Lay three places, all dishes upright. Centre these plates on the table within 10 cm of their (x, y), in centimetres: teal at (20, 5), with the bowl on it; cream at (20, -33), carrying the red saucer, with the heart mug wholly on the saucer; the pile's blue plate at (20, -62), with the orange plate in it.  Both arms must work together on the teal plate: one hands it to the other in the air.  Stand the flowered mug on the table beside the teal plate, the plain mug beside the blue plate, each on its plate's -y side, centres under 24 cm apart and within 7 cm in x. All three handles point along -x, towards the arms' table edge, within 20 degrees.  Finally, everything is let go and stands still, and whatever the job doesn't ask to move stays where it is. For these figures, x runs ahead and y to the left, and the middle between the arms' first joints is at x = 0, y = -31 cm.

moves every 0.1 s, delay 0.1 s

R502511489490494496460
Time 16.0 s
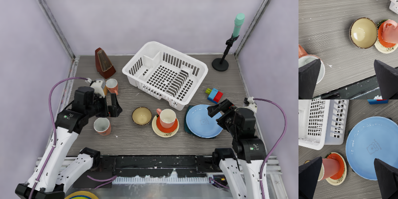C561 R574690338502552586576555465089 L455688345537567564593469479090

R503523477480488493460
R511526472474486494460
R514520472474484496469
R520514479481486501474
R522514484486486505488
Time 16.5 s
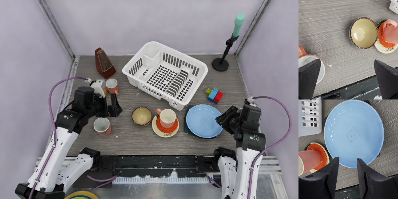C561 R581700332503573568578541453026 L455688345537567564593469479090

R528521493495492508500
R533526501503496509500
R523530506506501508500
R513533508505504507500
R501520505503502503500
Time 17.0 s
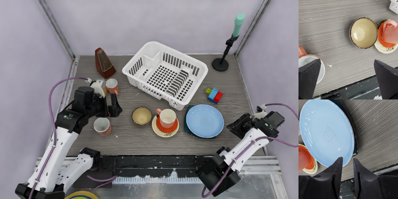C561 R595713328495582557567545441020 L455688345537567564593469479090

R497509501501501502500
R497500501
R497498501
R497498500
R497498501
R497498501
R497498501
R497499500
